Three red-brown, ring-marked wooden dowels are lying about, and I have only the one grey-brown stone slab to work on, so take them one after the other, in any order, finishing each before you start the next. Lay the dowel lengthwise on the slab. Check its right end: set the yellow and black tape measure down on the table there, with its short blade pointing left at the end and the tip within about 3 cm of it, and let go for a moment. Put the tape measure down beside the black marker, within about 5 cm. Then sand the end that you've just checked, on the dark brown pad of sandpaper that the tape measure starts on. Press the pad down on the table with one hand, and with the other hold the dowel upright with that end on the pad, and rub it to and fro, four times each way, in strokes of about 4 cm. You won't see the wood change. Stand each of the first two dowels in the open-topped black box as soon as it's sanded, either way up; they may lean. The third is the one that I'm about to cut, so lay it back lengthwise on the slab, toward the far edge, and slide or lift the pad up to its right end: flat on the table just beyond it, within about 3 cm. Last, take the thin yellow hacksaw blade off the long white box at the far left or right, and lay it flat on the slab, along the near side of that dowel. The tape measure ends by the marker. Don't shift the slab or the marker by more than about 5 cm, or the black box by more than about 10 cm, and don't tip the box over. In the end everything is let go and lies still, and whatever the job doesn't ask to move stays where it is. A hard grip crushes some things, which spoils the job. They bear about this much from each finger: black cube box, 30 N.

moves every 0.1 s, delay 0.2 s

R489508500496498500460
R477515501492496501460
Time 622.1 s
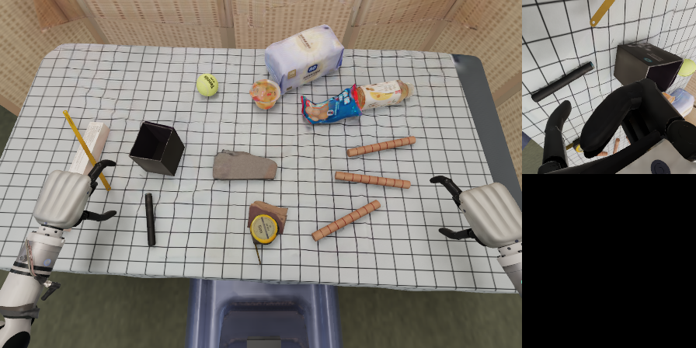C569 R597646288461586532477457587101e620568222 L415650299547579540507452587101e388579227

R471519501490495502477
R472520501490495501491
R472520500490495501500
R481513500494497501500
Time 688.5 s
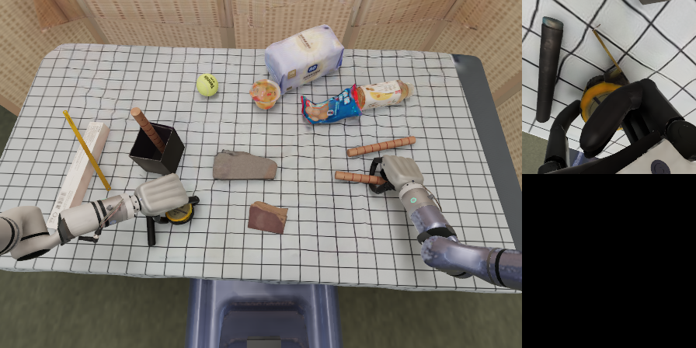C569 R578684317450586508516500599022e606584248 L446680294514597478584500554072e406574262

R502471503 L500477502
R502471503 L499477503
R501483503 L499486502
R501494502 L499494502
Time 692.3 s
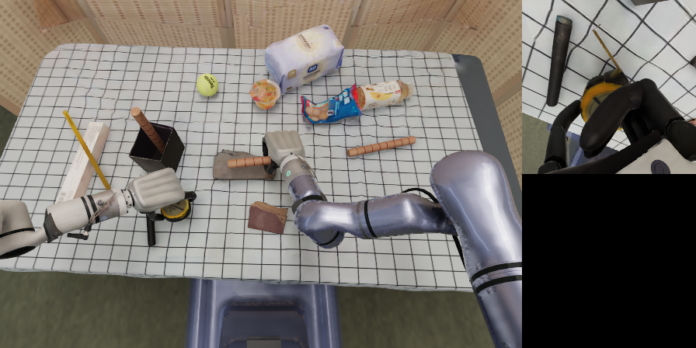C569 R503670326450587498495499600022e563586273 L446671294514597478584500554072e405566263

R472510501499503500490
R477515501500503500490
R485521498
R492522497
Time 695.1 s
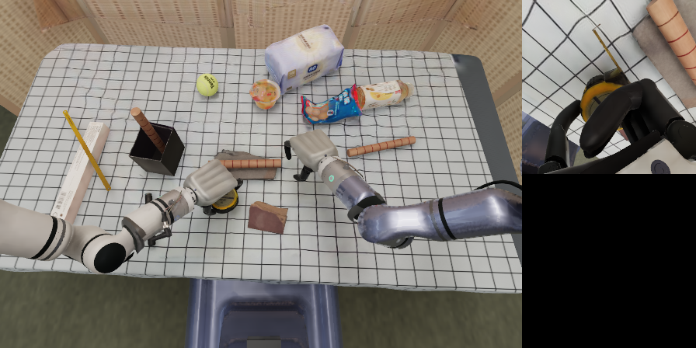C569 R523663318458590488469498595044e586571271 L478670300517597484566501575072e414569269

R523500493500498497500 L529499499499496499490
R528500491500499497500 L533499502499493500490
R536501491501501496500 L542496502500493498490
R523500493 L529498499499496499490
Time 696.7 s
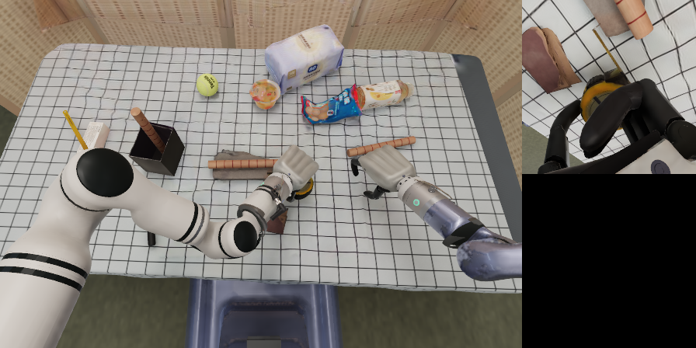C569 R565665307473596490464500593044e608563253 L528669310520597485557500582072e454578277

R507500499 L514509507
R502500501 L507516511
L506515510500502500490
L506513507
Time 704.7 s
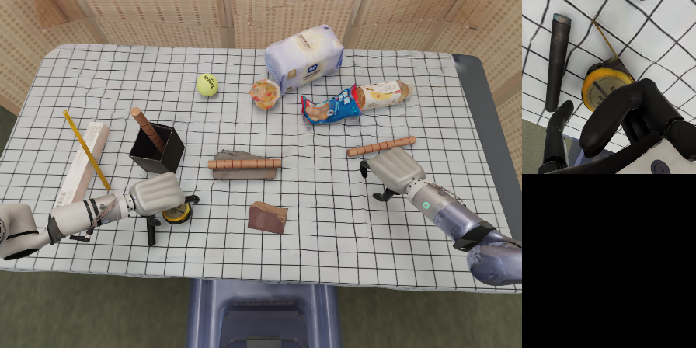C569 R569665307475596490465500594045e609562252 L446674294514596478584500554085e405569263

L521496519498484496495
L523501518497483495500
L525501518496483494500
L525501517496483494500
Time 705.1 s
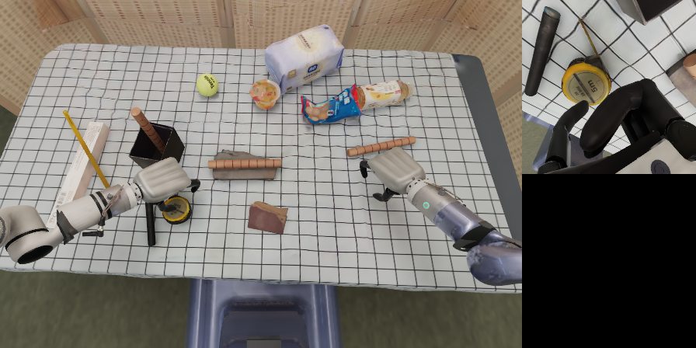C569 R569665307475596490465500594045e609562252 L453669302525595480569497573052e405565263

L525501517497483495500
L526501517496483495500
L527501516496483494500
L526501517497483494500
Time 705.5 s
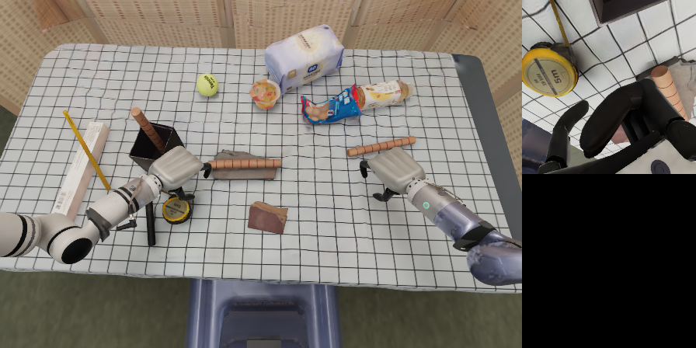C569 R569665307475596490465500594045e609562252 L461669309534593484551496586052e407568265

L527501516497483493500
L527501517497483493500
L525501515497485494500
L517501510498491497500
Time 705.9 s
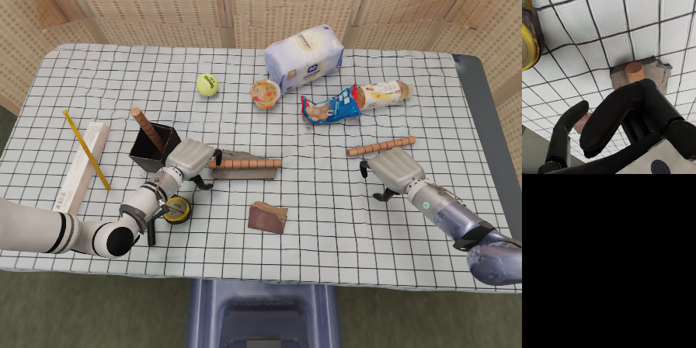C569 R569665307475596490465500594045e609562252 L470670317545589491527496596052e413574267

L513501508498492498500
L512500509499491497500
L513500508499493497500
L510501506499494498500
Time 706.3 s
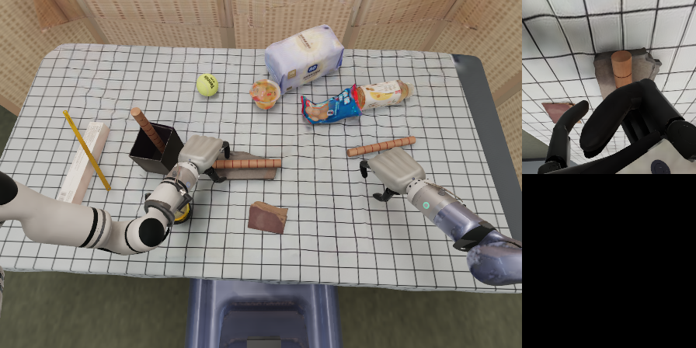C569 R569665307475596490465500594045e609562252 L478670323551586497510498599052e420578270

L507500505499496499500
L506500504499497499500
L506500504500496499500
L506501503500496499500
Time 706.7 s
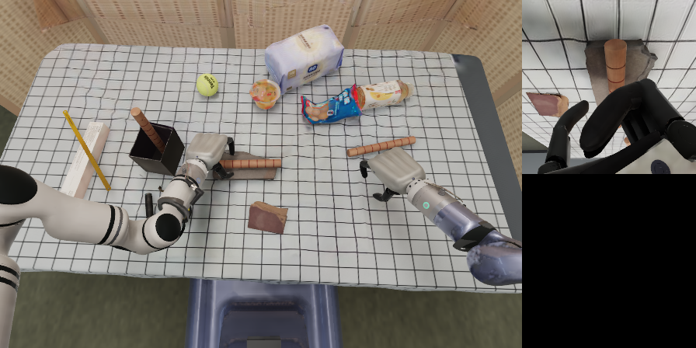C569 R569665307475596490465500594045e609562252 L480670325553585499504499600052e424580271

L506501503499496499500
L505500504499497499500
L504500502
L502501500
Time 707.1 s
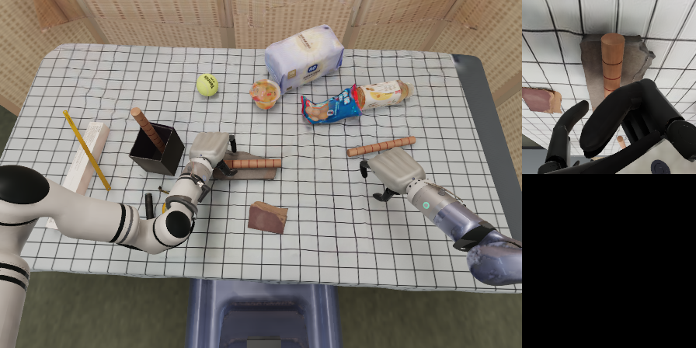C569 R569665307475596490465500594045e609562252 L482670327554584501497500600052e426581272

hold
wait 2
L501509500
L501519501
L500523499
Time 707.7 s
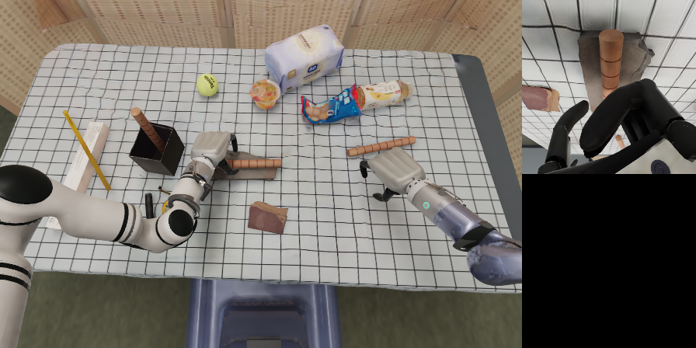C569 R569665307475596490465500594045e609562252 L483671327555584502497500600052e427583272

L500523498
L500513498500501500460
L500505498500501500460
L500501500500501501480
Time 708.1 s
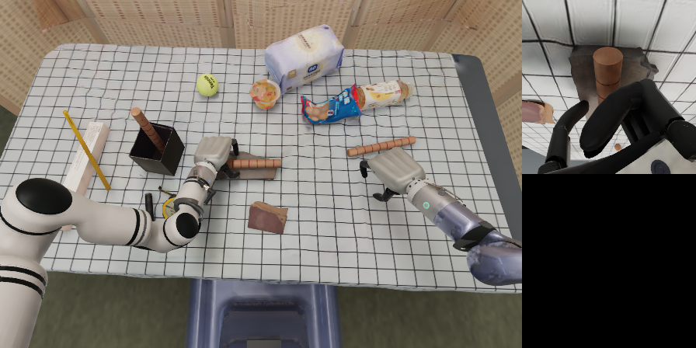C569 R569665307475596490465500594045e609562252 L483678327555584501497500600037e429587270

L500500500500500500483
L500500499500500500483
L500500499500500500483
L500489500
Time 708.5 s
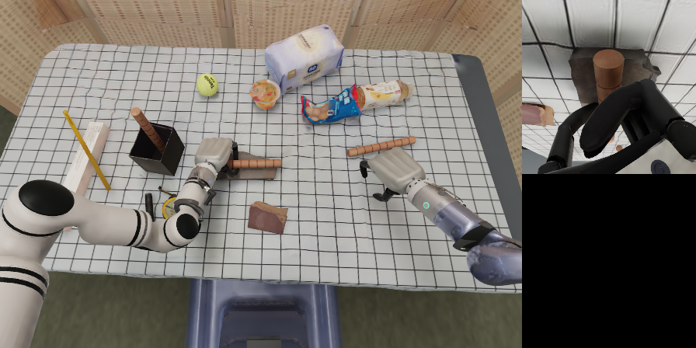C569 R569665307475596490465500594045e609562252 L483679327555584501498500600021e429587270

L500478500
L499471503
L499470503
L499482502
L499493502
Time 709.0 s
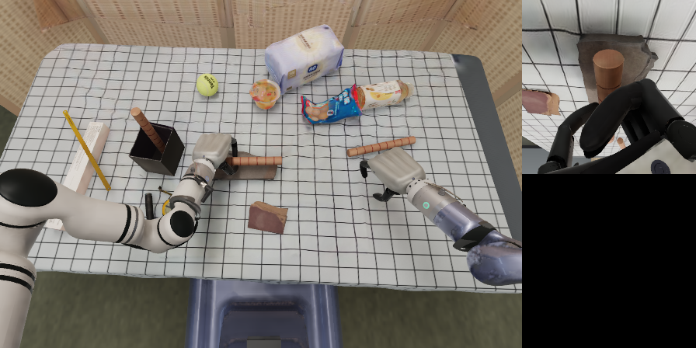C569 R569665307475596490465500594045e609562252 L483671327554584500498501600021e427582272

hold
hold
hold
L501496498503503502490
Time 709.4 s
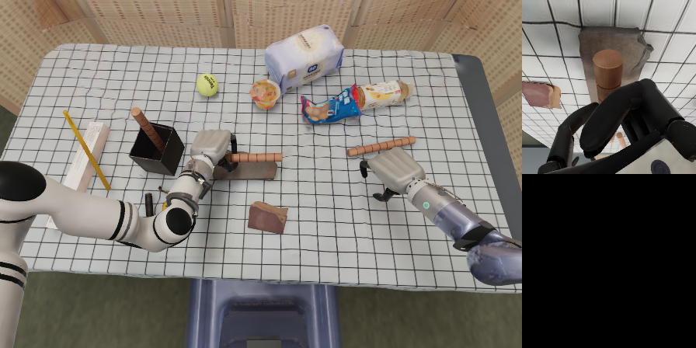C569 R569665307475596490465500594045e609562252 L483668327555584501498500600021e426579272

L502494496505506504490
L504491492508510506490
L504488491511512508490
L505487489511513508490
L505487489511513508490
